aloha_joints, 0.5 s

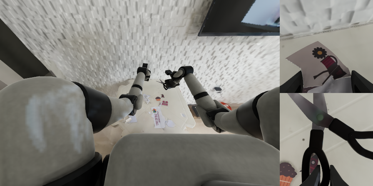R joints -21 19 -11 -101 33 82 5, 599 -167 99, 43 13 -89, 29 -96 0, 10. L joints -26 -20 -2 -64 -8 50 2, 723 28 100, 70 -10 -71, -18 -98 -4, 52. Torso joints 472. Base. Camera 64 63 581, 69 0 -72, 1 -100 0
[-0.455, -0.351, -0.034, -1.114, -0.146, 0.870, 0.041, 0.58, -0.359, 0.324, -0.193, -1.755, 0.568, 1.430, 0.095, 0.12, 0.472, 0.000, 0.000, 0.000]

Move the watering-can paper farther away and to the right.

[-0.454, -0.351, -0.034, -1.115, -0.145, 0.870, 0.041, 0.55, -0.359, 0.324, -0.193, -1.755, 0.568, 1.430, 0.095, 0.06, 0.472, 0.014, -0.019, 0.000]
